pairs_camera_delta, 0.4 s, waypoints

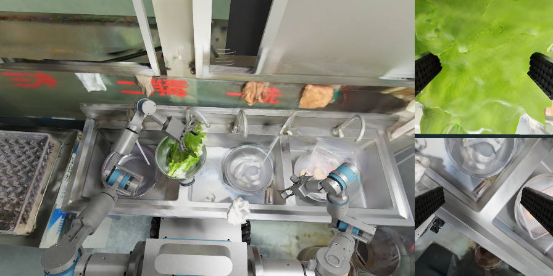R 371 223 1110, -6 19 98, 81 -57 16, 93. L -45 44 1199, 65 51 57, 32 -86 40, 85. Camera 1277, 2 -42 -91

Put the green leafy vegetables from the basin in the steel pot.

R: rotation rx=+0.0 ry=-0.1 rz=+0.0 | L: position x=-6 y=+56 z=+28 rotation rx=+7.8 ry=-2.1 rz=+26.5 grip=-41
